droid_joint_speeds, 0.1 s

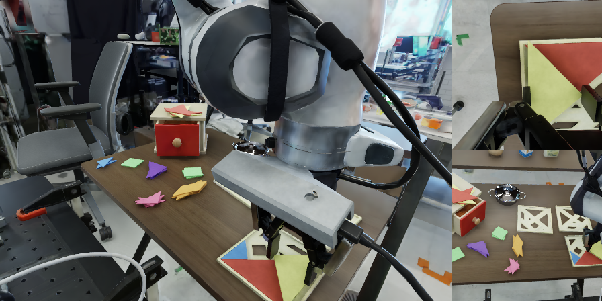R joints -14 35 -9 -122 11 158 -32, 511 -229 25, -1 -1 -100, -2 100 -1, 58. Camera 249 -348 318, 65 64 -41, 71 -70 4

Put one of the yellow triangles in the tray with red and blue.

[-0.03, 0.00, 0.03, 0.01, -0.04, 0.00, 0.03, 0.79]
